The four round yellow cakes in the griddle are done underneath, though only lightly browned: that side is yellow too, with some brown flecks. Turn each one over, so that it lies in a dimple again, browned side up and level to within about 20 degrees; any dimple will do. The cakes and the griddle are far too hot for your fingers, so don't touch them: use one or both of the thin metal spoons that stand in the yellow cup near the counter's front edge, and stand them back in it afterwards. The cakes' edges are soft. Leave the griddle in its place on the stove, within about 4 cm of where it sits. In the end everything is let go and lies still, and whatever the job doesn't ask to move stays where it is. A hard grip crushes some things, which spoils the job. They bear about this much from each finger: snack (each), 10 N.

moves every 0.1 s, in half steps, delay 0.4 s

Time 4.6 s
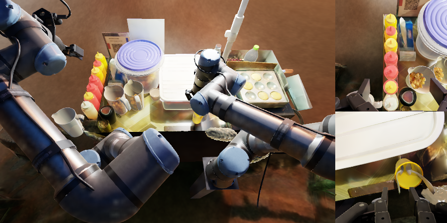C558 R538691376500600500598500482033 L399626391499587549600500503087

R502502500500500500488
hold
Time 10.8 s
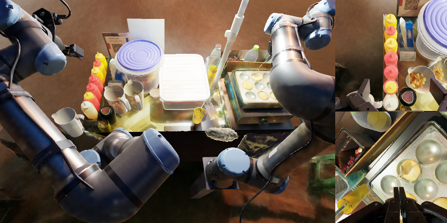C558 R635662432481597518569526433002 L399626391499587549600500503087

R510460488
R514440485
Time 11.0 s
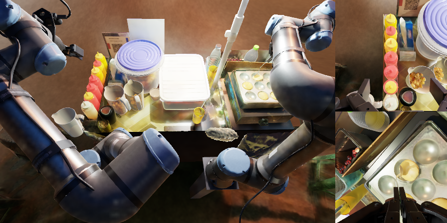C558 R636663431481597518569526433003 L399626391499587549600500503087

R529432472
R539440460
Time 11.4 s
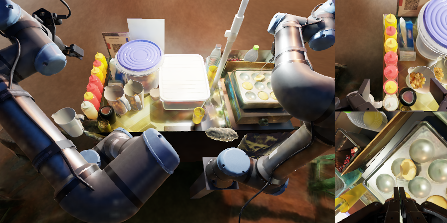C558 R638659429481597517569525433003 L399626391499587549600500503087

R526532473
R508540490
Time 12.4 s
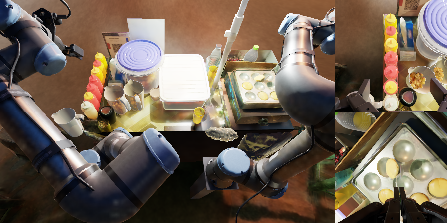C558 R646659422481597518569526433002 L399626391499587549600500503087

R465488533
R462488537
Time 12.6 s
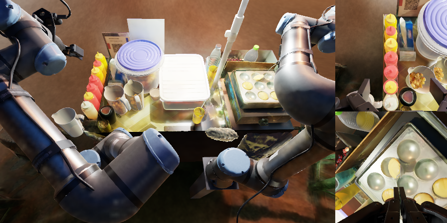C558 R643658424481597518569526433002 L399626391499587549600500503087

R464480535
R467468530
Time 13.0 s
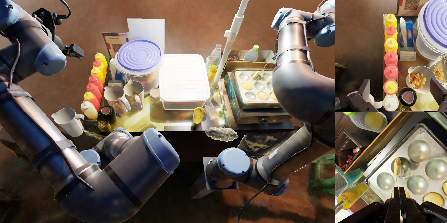C558 R638656429481597518569526433002 L399626391499587549600500503087

R476504523
R490502510
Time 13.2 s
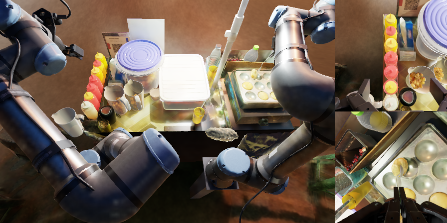C558 R635654432481597518569526433002 L399626391499587549600500503087

hold
hold
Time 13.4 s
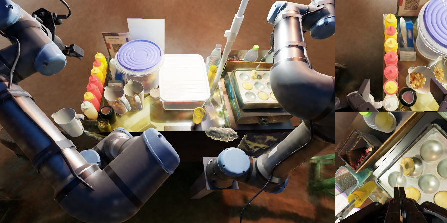C558 R632651435481597518569526433002 L399626391499587549600500503087

R502516498
R503532495
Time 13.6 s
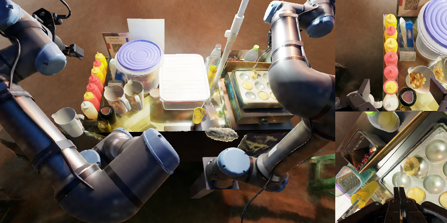C558 R630652437481597518569526433002 L399626391499587549600500503087

R508538488
R515534483
R517524483
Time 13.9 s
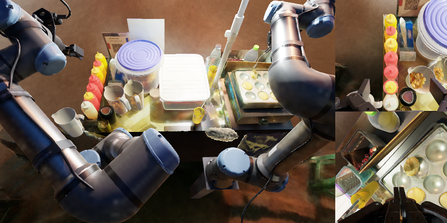C558 R630652437481597518569526433002 L399626391499587549600500503087

R517520483
R512512488
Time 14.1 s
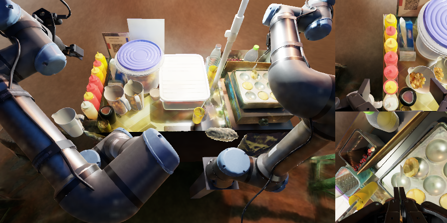C558 R630655437481597518569526433002 L399626391499587549600500503087

R510510488
R507506493
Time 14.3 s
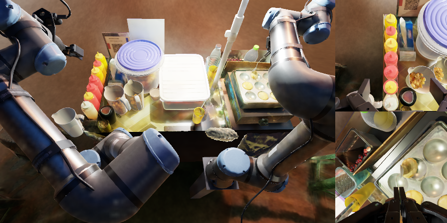C558 R631658435481597517569525433002 L399626391499587549600500503087

R505506493
R502486498
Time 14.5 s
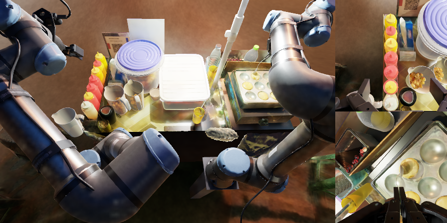C558 R633660434482597517569525433002 L399626391499587549600500503087

R500468500
R507458484
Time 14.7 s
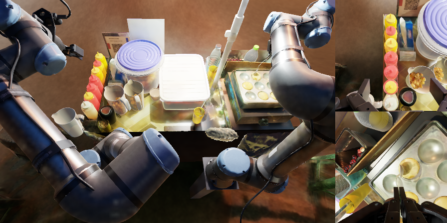C558 R634661433482597517569525433002 L399626391499587549600500503087

R517464468
R531468437
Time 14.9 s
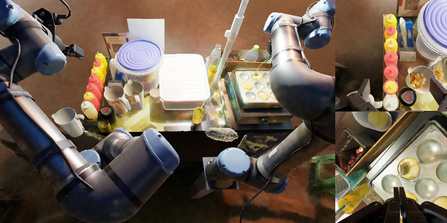C558 R634661433481597517569525433002 L399626391499587549600500503087

R540468419
R550482397
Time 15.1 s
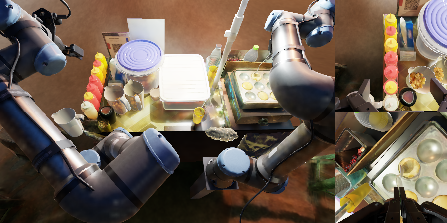C558 R634658433481597517569525433002 L399626391499587549600500503087

R553498391
R551510393
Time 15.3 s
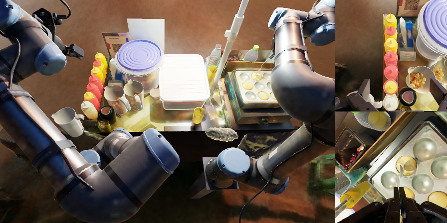C558 R636655429482597517569525433002 L399626391499587549600500503087

R547510402
R535508424
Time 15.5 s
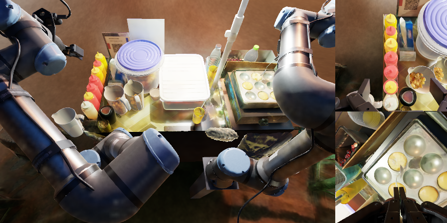C558 R640652421482597518569525433002 L399626391499587549600500503087

R526506442
R511516472
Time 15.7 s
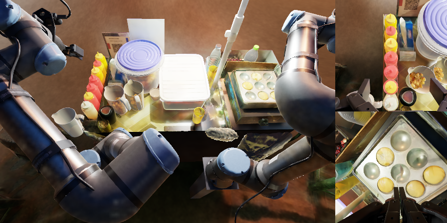C558 R645653412482597518569525433002 L399626391499587549600500503087

R506528487
R500536500
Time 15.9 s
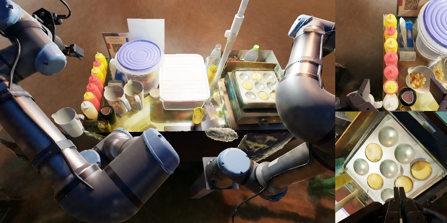C558 R649653403482597518569525433002 L399626391499587549600500503087

R502536500
R505530493
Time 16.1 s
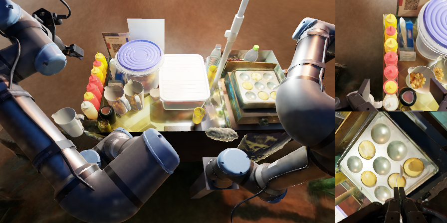C558 R651654399482597518569525433002 L399626391499587549600500503087

R510522488
R514514485
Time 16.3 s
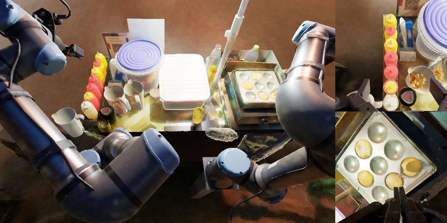C558 R651657398482597518569525433002 L399626391499587549600500503087

R516512485
R514508485
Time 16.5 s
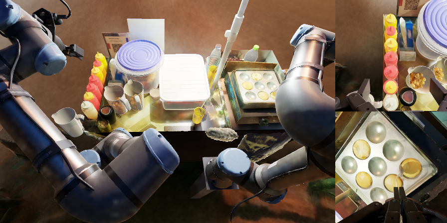C558 R652660398482597518569525433002 L399626391499587549600500503087

R514504485
R510496488
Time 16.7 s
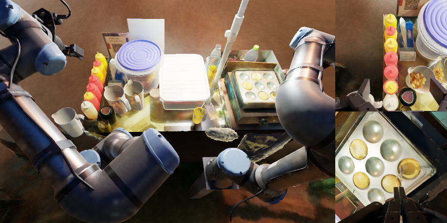C558 R653662397482597518569525433002 L399626391499587549600500503087

R508488490
R512464490
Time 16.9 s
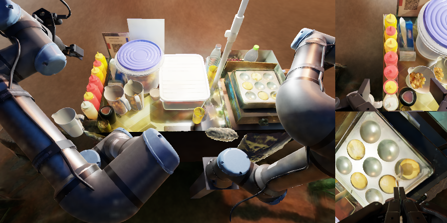C558 R654662395481597518569526433003 L399626391499587549600500503087

R516442485
R531434470
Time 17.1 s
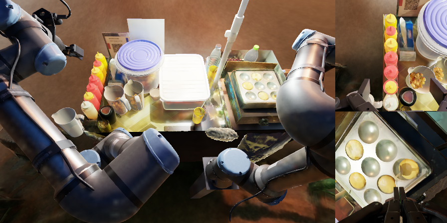C558 R655662394481597518569526433003 L399626391499587549600500503087

R541440458
R548474452
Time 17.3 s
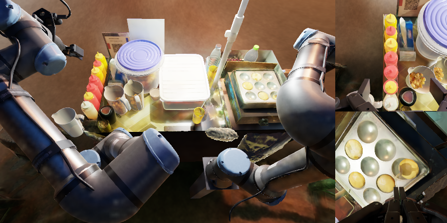C558 R655661394481597518569526433003 L399626391499587549600500503087

R543504458
R524534475
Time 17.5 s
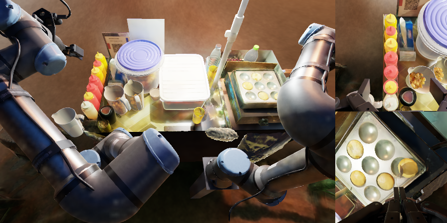C558 R657656392481597518569526433003 L399626391499587549600500503087

R508542490
R495544505
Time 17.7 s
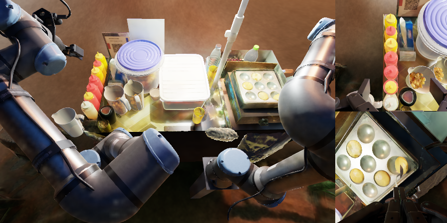C558 R661651388482597518569526433002 L399626391499587549600500503087

R491538508
R484522515
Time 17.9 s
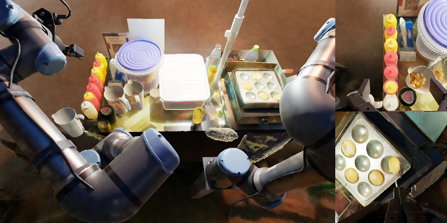C558 R665652385482597518569525433002 L399626391499587549600500503087

R479510520
R476492525
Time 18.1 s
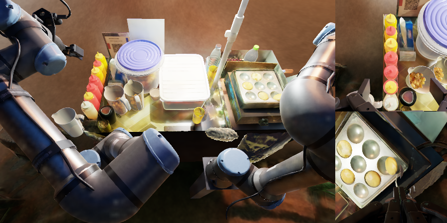C558 R665655384482597518569525433002 L399626391499587549600500503087

R474484523
R472480525
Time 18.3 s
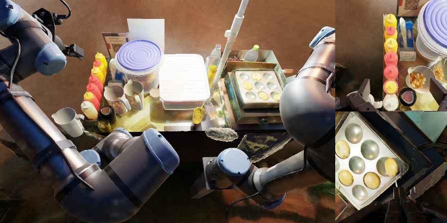C558 R665659385482597518569525433002 L399626391499587549600500503087

R471482528
R465486533
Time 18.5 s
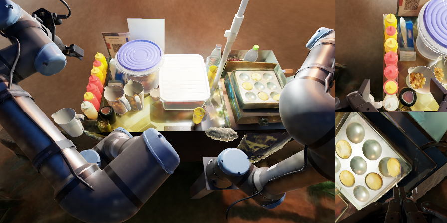C558 R663659387481597517569526433002 L399626391499587549600500503087

R462486536
R464476535
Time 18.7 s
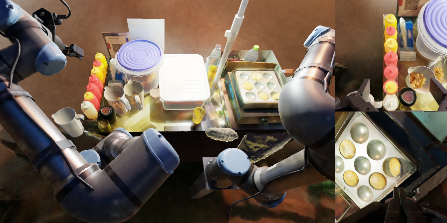C558 R661658389481597518569526433002 L399626391499587549600500503087

R469464532
R469474530
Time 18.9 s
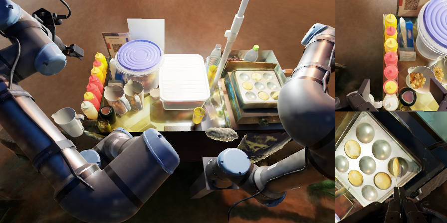C558 R658656392481597518569526433002 L399626391499587549600500503087

R465490533
R476502523
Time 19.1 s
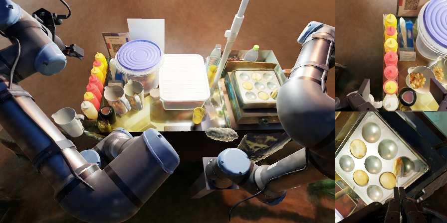C558 R655656394481597517569526433002 L399626391499587549600500503087

R490500510
hold
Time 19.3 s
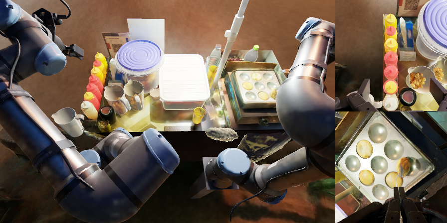C558 R652652398481597518569526433002 L399626391499587549600500503087

hold
R502516498
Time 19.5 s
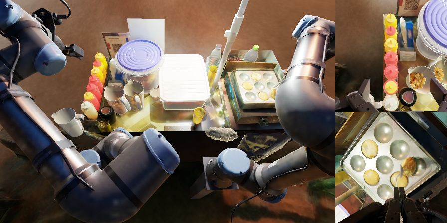C558 R649652401481597518569526433002 L399626391499587549600500503087

R502530498
R509538492
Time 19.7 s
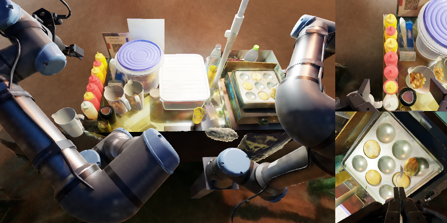C558 R648652401481597518569526433002 L399626391499587549600500503087

R514534487
R519528482
R517522483
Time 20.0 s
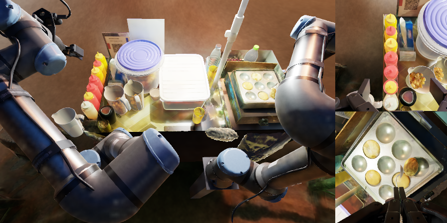C558 R648653401481597518569526433002 L399626391499587549600500503087

R514514487
R510512490
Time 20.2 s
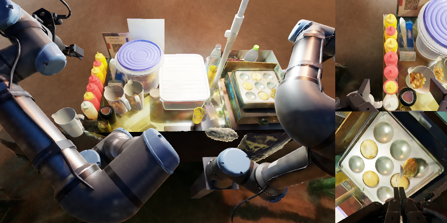C558 R649656400482597518569526433002 L399626391499587549600500503087

R507510495
R505510495
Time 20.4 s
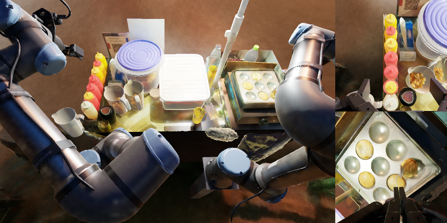C558 R650659399482597518569525433002 L399626391499587549600500503087

R502490498
R500472500
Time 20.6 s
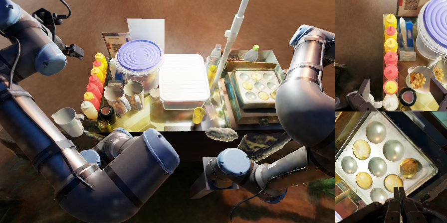C558 R652660398482597518569526433003 L399626391499587549600500503087

R484458501
R466458502
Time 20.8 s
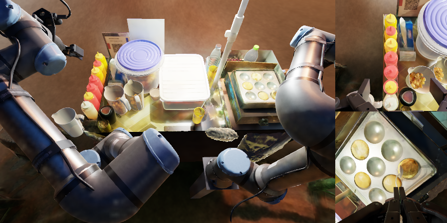C558 R652660397482597518569526433003 L399626391499587549600500503087

R431472502
R409486503
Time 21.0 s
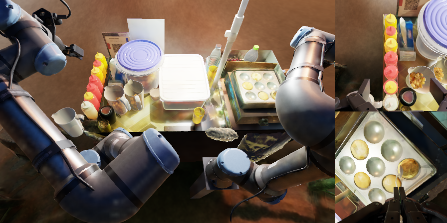C558 R652660397481597518569526433003 L399626391499587549600500503087

R413502502
R433508502
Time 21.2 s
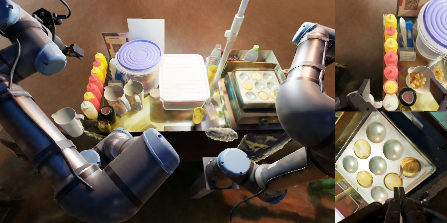C558 R651656397481597518569526433002 L399626391499587549600500503087

R468520502
R486530501
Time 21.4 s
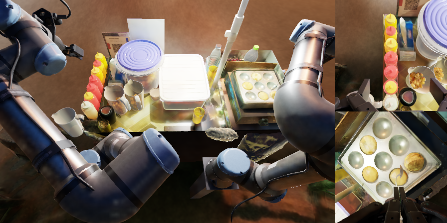C558 R645653397482597518569526433002 L399626391499587549600500503087

R500536500
R502538500
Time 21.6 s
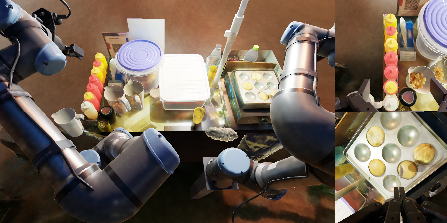C558 R637654398481597518569526433002 L399626391499587549600500503087

R505530495
R510522490
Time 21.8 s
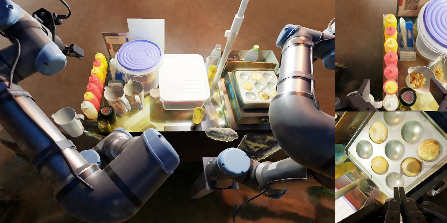C558 R634655398482597518569526433002 L399626391499587549600500503087

R514514485
R516512485
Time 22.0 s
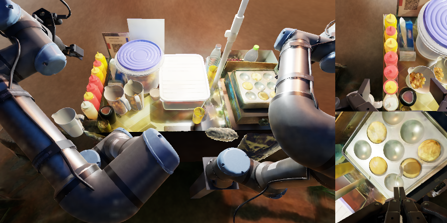C558 R634659398482597518569526433002 L399626391499587549600500503087

R516508485
R514504487
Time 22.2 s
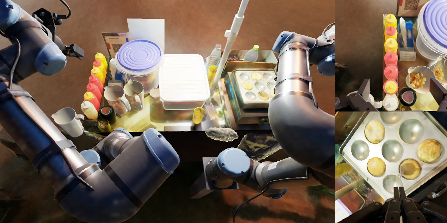C558 R634661397482597518569526433002 L399626391499587549600500503087

R510496490
R507488493
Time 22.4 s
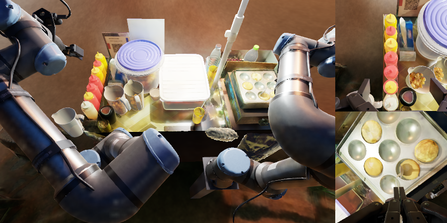C558 R636662396482597518569525433002 L399626391499587549600500503087

R510462490
R514440487
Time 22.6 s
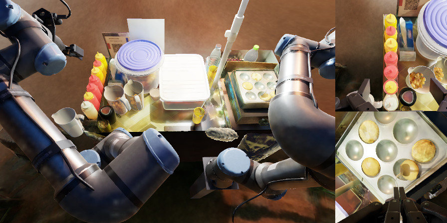C558 R637663395482597518569526433002 L399626391499587549600500503087

R529432472
R539442460
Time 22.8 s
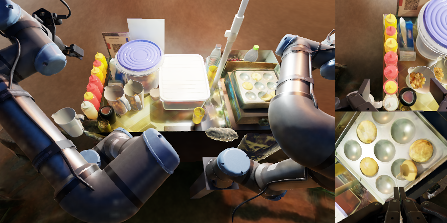C558 R638662394482597518569525433002 L399626391499587549600500503087

R547476455
R543502458
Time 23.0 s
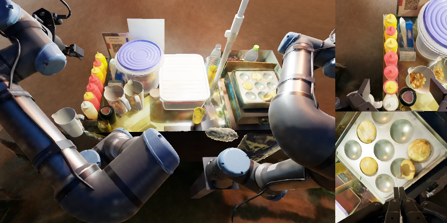C558 R639659393482597517569525433002 L399626391499587549600500503087

R526532475
R508542490
